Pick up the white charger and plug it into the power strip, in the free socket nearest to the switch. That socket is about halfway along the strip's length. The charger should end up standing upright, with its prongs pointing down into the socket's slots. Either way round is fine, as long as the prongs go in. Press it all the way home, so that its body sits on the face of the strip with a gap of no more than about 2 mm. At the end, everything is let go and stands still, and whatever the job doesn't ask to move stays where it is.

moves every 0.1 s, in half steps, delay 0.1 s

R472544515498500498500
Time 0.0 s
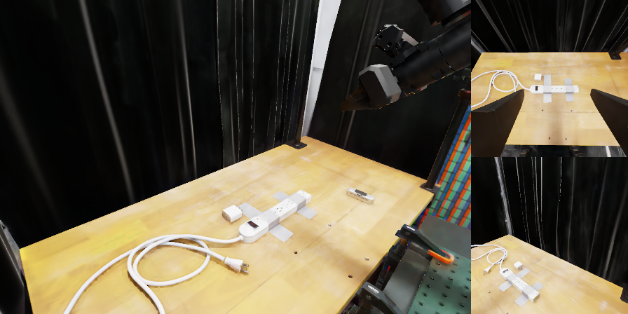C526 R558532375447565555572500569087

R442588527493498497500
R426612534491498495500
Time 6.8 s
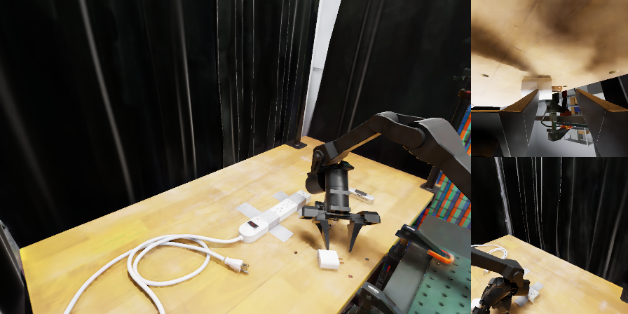C526 R566619369490569428599502488047

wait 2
R496482503500498500508
R491464506504498499508
R476448502512494498527
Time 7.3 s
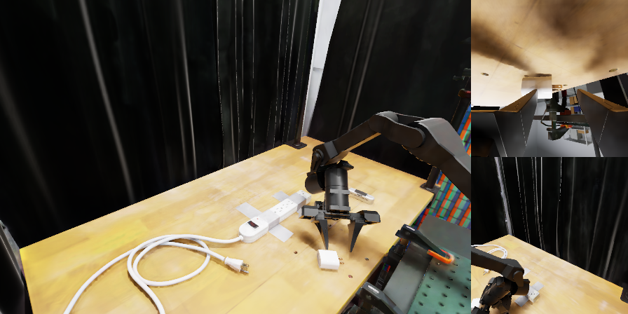C526 R566619368490569428599502488051

R465440497518492499522
R475462498512494500511
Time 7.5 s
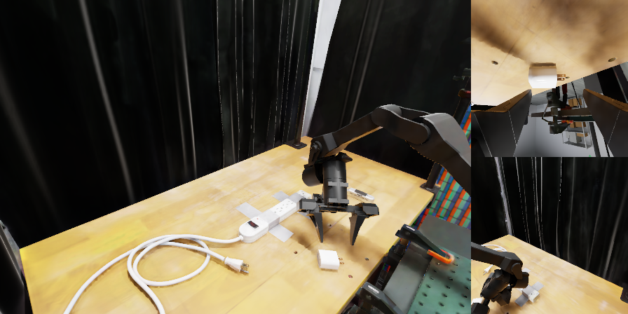C526 R563612369493573432600502491074

R494488499
hold
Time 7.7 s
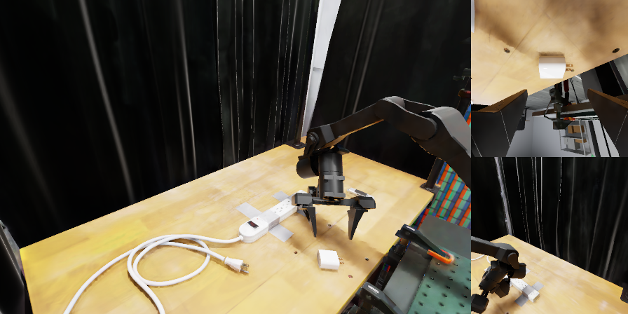C526 R561609369494575434600502493078

hold
hold
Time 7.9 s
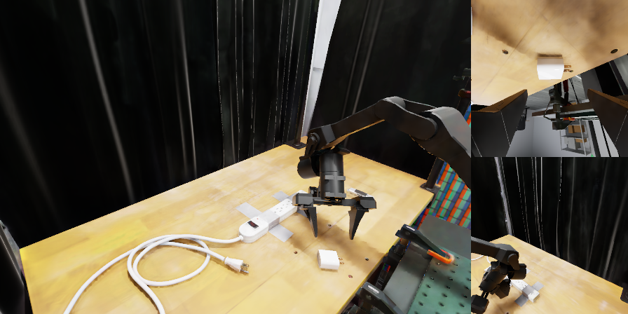C526 R561609369494575434600502492078

hold
R497524492
R495548483502498500500
R497556478
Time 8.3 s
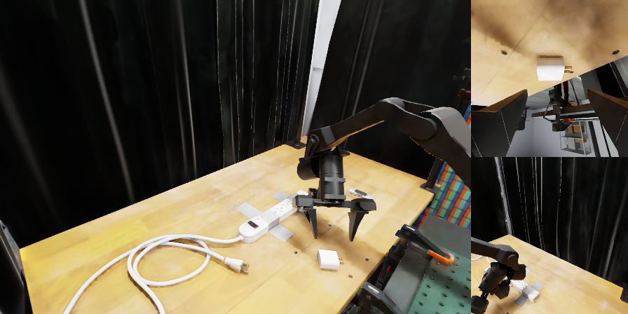C526 R561610368494575434600502493078

R497550480502498500500
R499542484
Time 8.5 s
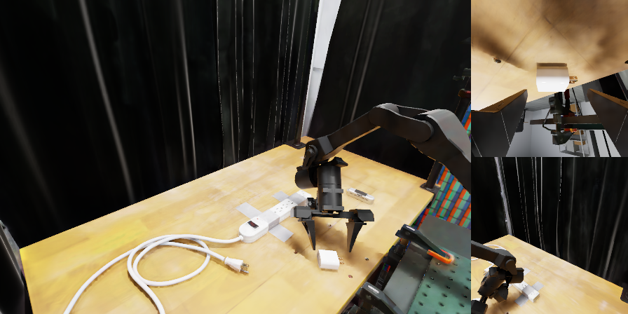C526 R561616366495576435600502494078

R500536486
R501520492
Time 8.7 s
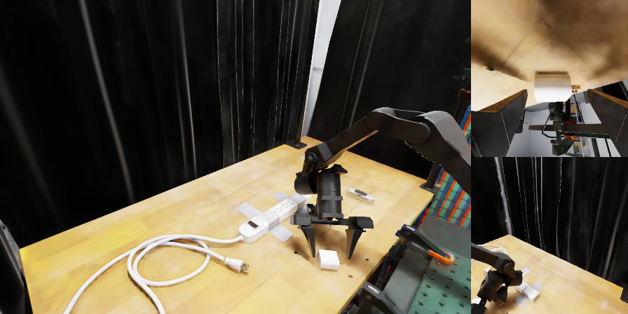C526 R561621364495576435600502495078

R499508496
hold
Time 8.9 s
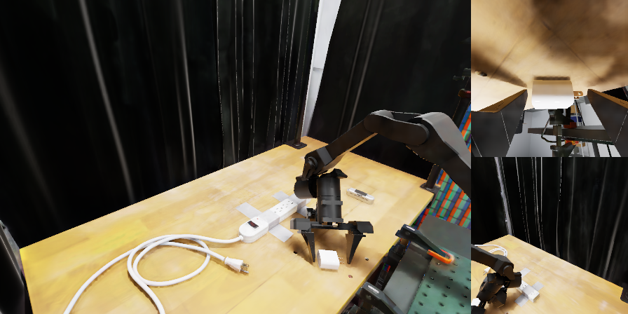C526 R561623363495576435600502495078

hold
R500500500500500500469
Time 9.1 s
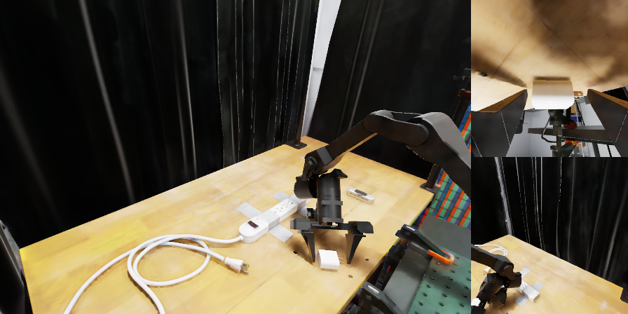C526 R561623363495576435600502495078

R500500500500500500469
R500500500500500500483
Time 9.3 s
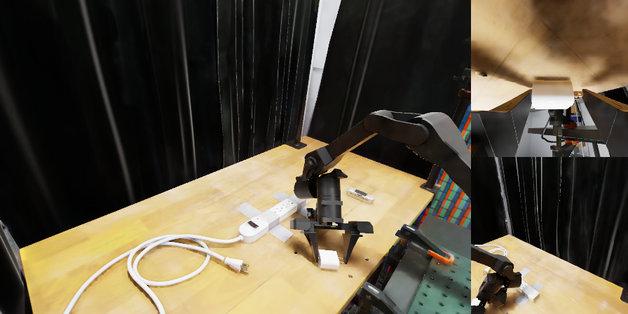C526 R561623363495576435600502495059

R500500500500500500494
R500500500500500500494
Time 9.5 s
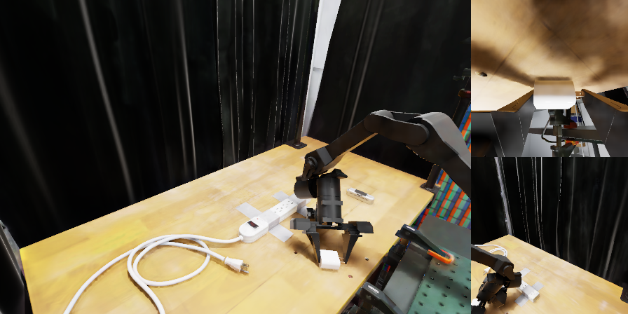C526 R561623363495576435600502495054

R500500500500500500494
R500480500500500500504
R500460500
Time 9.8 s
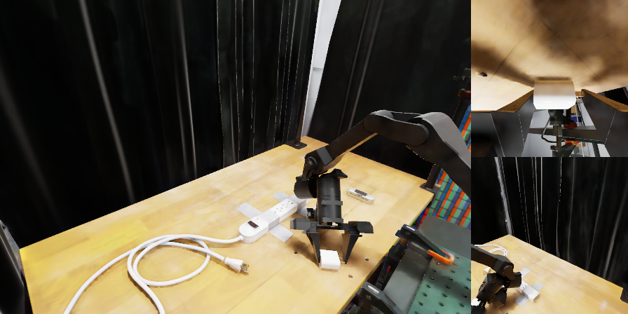C526 R561623363495576435600502495054

R500468500
R500488500
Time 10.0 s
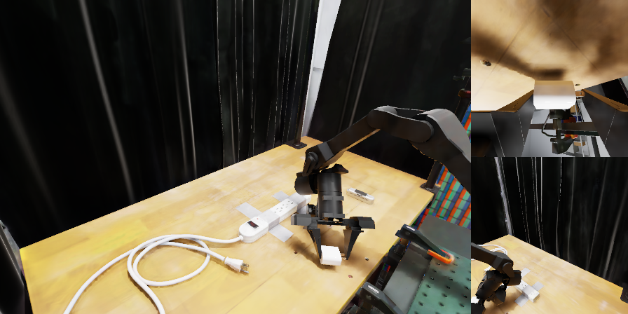C526 R561619363495576435600501495054

hold
hold
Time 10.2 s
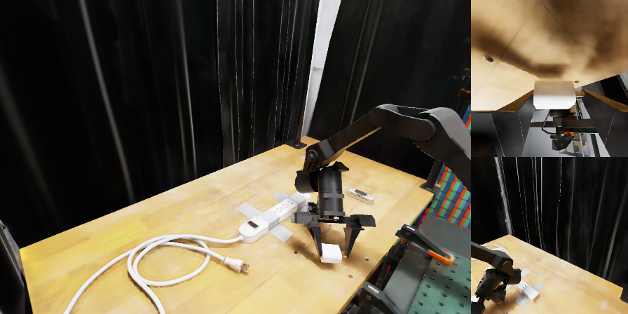C526 R561618363495576435600502495054

R496490513527484506500
R492480526554468512500
R489478534571462515500
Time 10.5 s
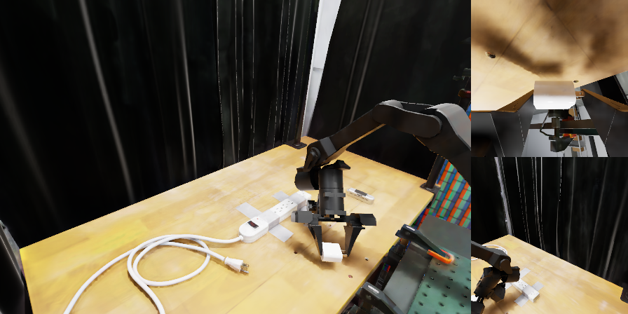C526 R560617364497582443600504501054

R491480534573464515500
R491484532573470515500
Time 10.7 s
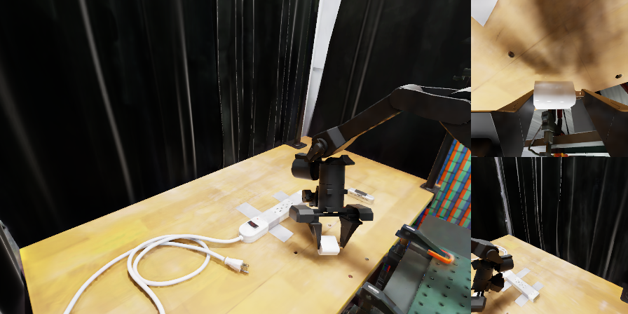C526 R559615367499594465598508516054

R490486536575474514500
R489492534574478517500
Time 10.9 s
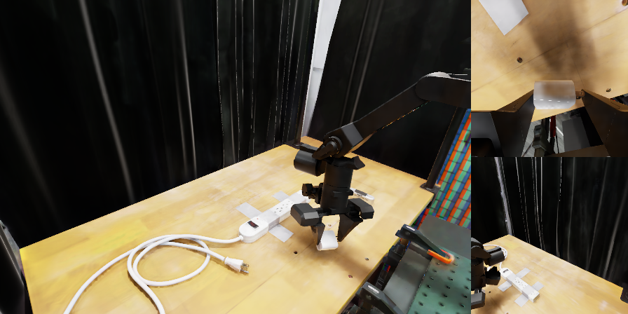C526 R559614370496599489596507528054

R489496532574482517500
R489502534572488517500
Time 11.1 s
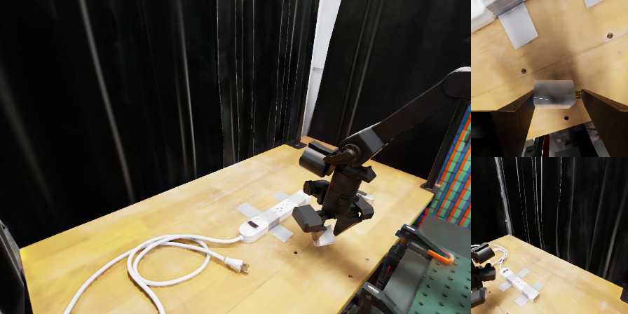C526 R558614373490598514593504537054

R489504532572494519500
R491510530564498520500
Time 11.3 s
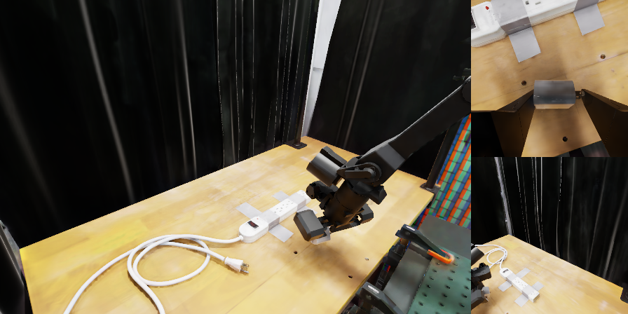C526 R557615376483591537591500542054

R492514528558502521500
R495520519541502514500
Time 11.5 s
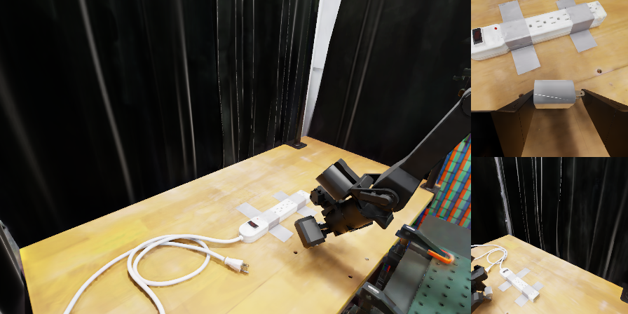C526 R556616379476579556591498542054

R496522513528504510500
R497528509513502506500
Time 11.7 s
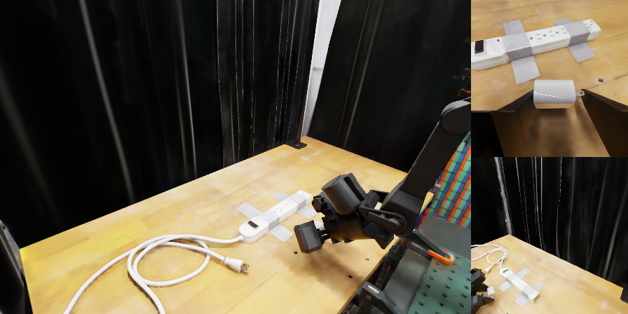C526 R555618381473570566591496541054

R501532504505500503500
R500520502
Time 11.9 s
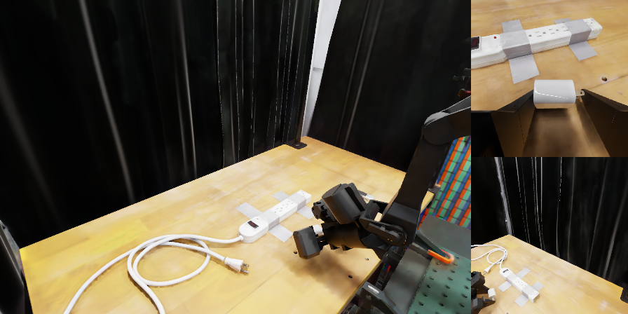C526 R555621382472567569591497541054

R500508500
hold
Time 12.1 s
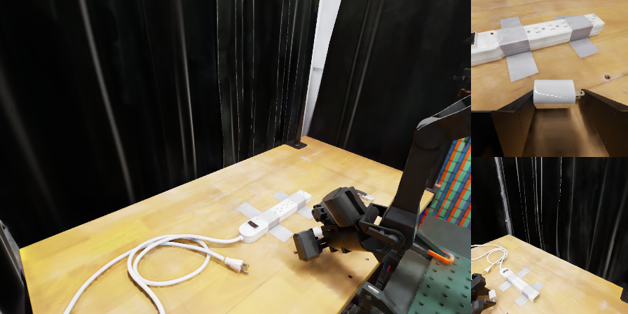C526 R555623382471566569591497541054

hold
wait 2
R502500500500500500525
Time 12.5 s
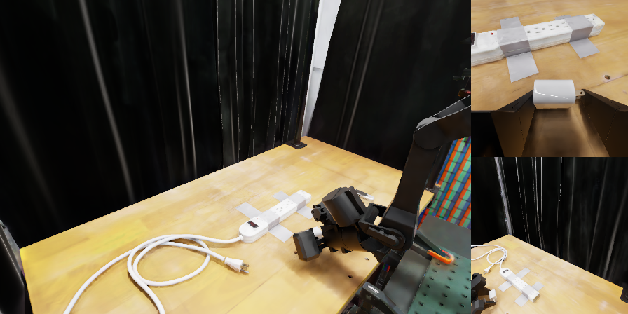C526 R555623382471566569591497541054

R500500498500500500525
R502502498500500498516
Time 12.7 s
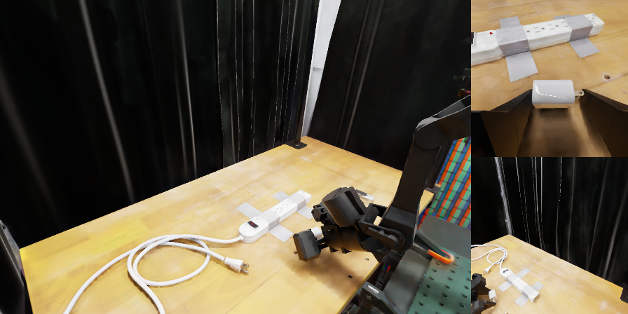C526 R555623382471567569591497541072

hold
hold
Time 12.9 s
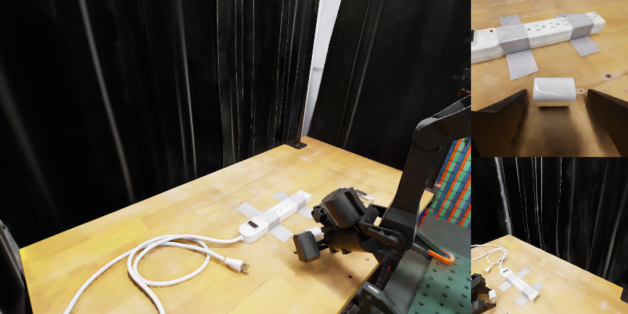C526 R555623382472567569591496541079

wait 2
R503470491499496492500
R505438483498492486500
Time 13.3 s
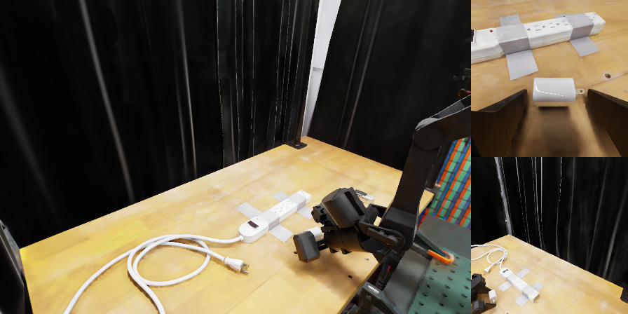C526 R555622382472567569591496541079

R503434483495482468485
R500446490493474455485
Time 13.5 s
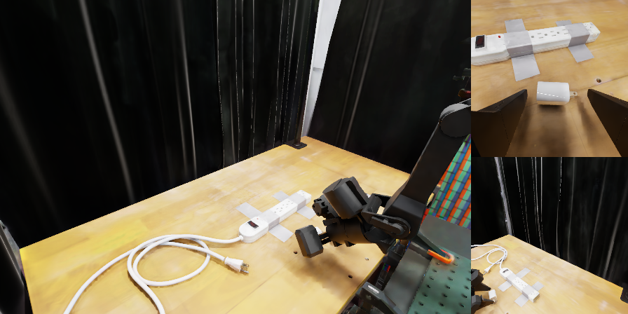C526 R555616380474570567589490545073

R495458495487464443488
R493464497484460438495
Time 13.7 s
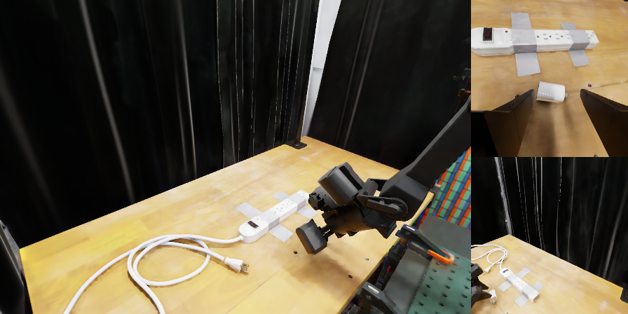C526 R555612380478574563583481552060

R491474497482456436495
R494480499480452438500
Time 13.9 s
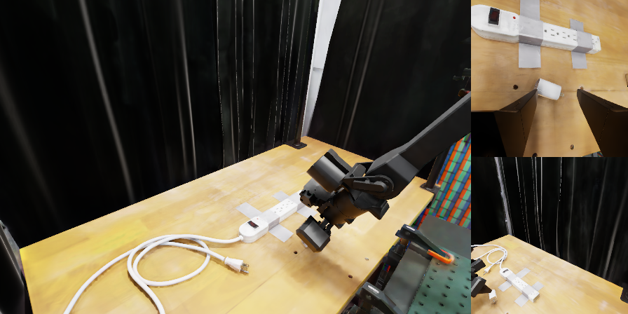C526 R555608379486582556570468564051

R494488499476450441500
R494492499473450442500
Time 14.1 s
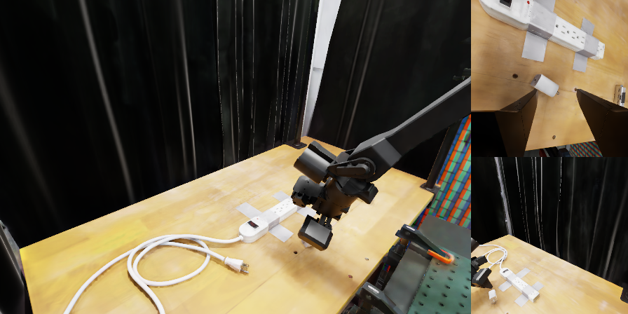C526 R554605380498588547545459580052

R494500499469450444500
R494504499467450446500
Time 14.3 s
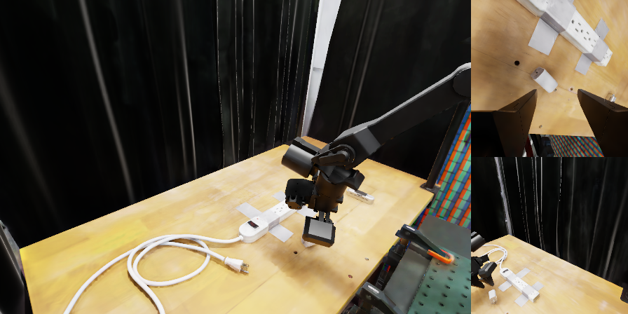C526 R554604380508592538522461590053

R494510499466448449500
R492516499462448451500
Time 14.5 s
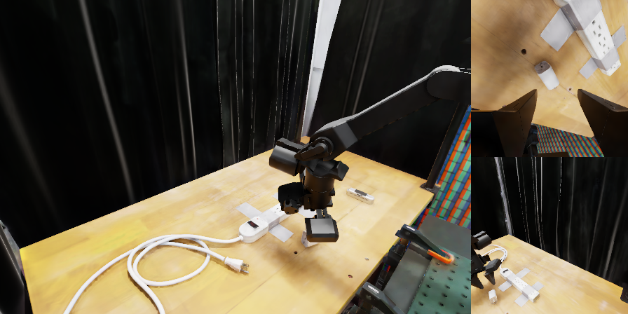C526 R553605380516594531504468595053

R494522499458448454500
R493524497456448454500
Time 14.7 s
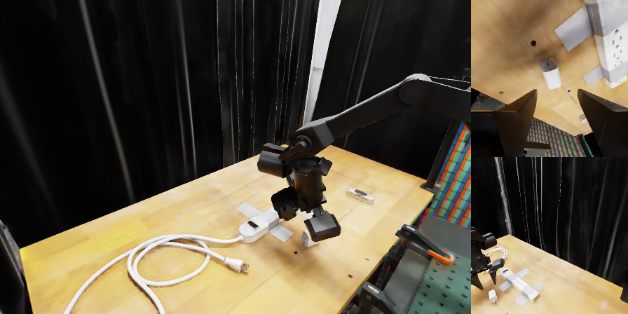C526 R552607380530593521478486596053

R496516499474470474500
R498506500491490491500
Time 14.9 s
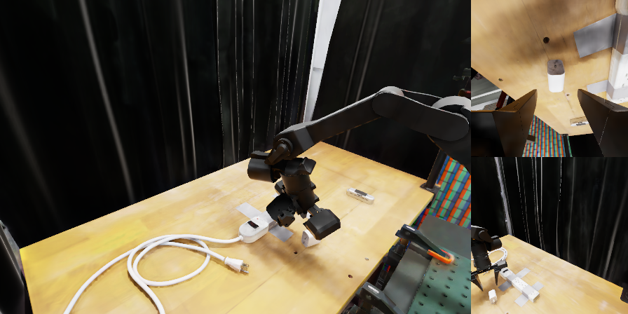C526 R551609380540591513462503592053

hold
hold
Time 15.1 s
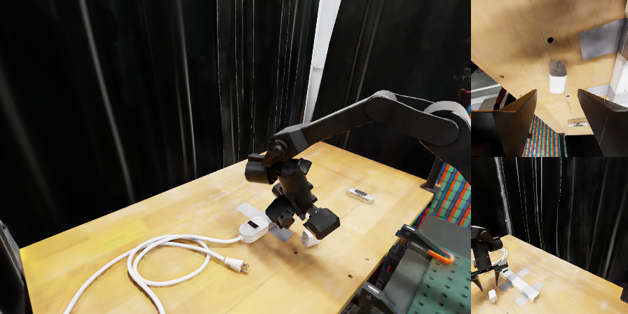C526 R551610380541590512460505592053

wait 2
R507528503
R513556508
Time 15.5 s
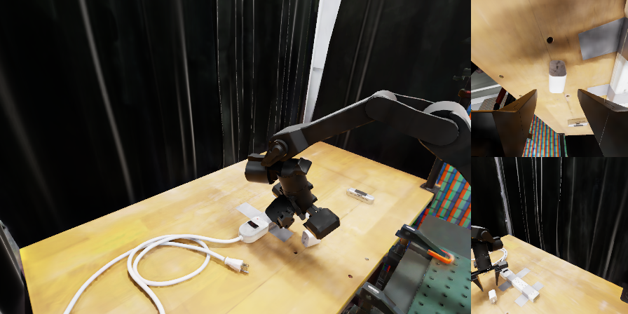C526 R551610380541590512460506592053

R516566510
R516558510
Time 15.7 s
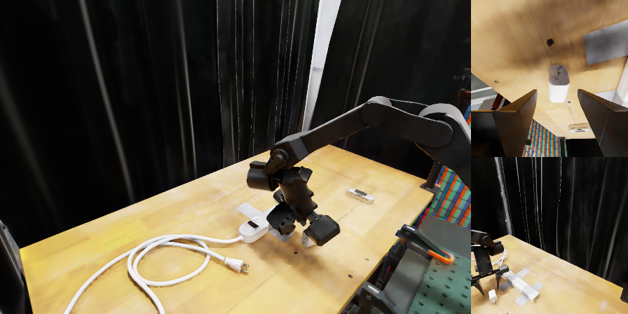C526 R552615381541590512460506592053

R509532505
R502512502
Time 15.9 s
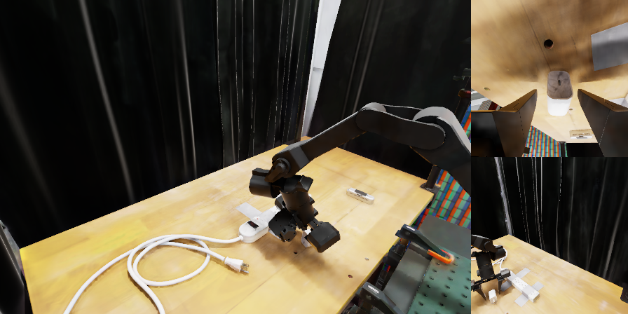C526 R554621382541591512460506592053

R500500500500500500460
R500498500500500500460
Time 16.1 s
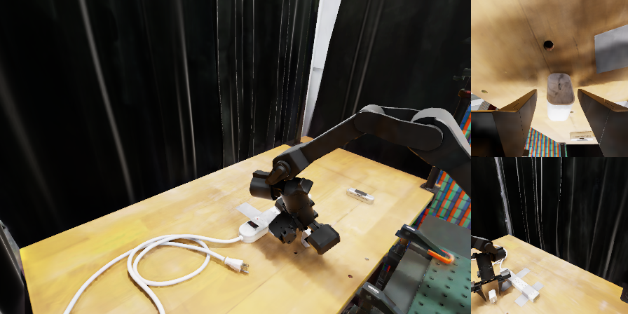C526 R554622382541591512460506592045

R500498500500500500474
R500500500500500500489
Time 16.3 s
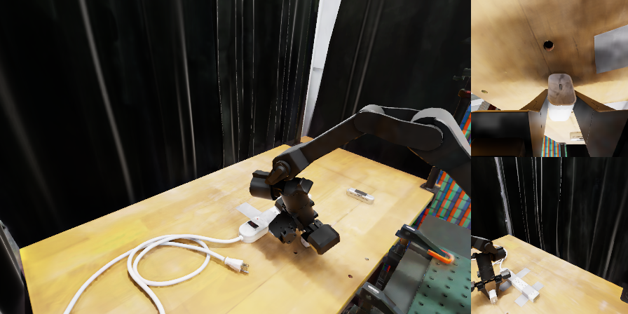C526 R554622382541590512460506592023

R500500500500500500490
R500498500500500500490
R500460500
R500420500
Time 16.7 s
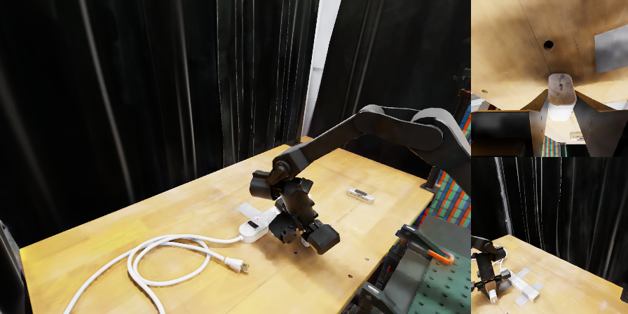C526 R554621382541590512460506592023

R500438500
R500480500
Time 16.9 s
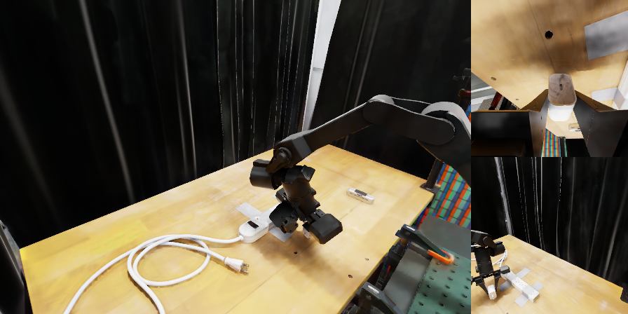C526 R554613382541590512460506592023

hold
hold
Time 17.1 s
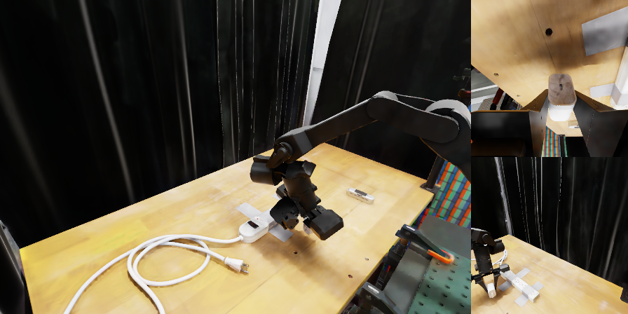C526 R554612382541590512460506592023

hold
hold
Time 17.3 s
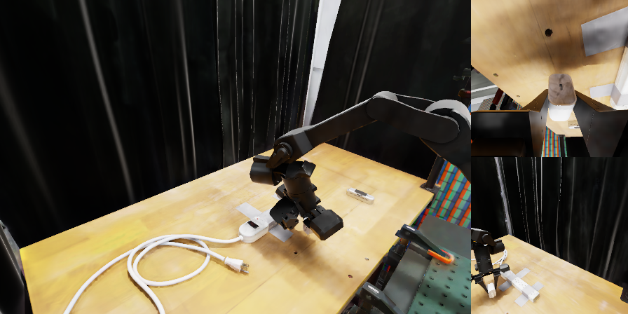C526 R554612382541591512460506592023

R488496516514520524490
R477488532526538547490
R470486541531548558490
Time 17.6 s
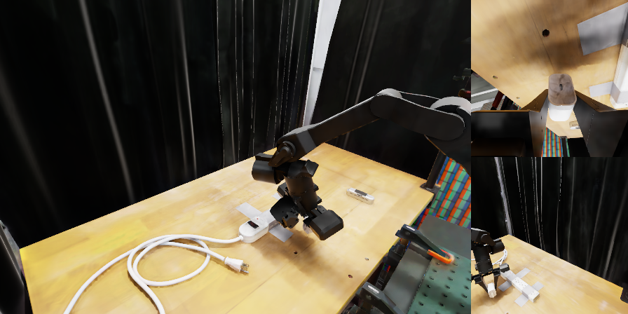C526 R553611384534593514467498594022

R468484542528546560490
R472484539526544561490
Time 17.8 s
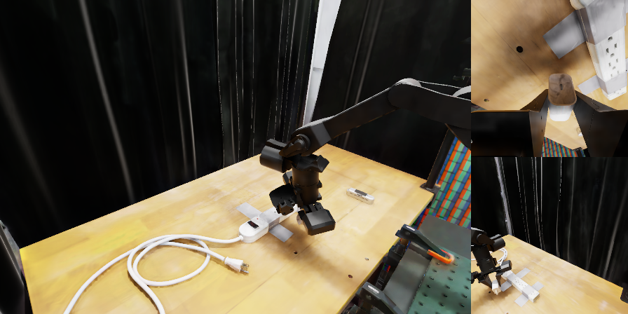C526 R551610387521596519481485597022

R466482542526542563490
R468482542522540565490
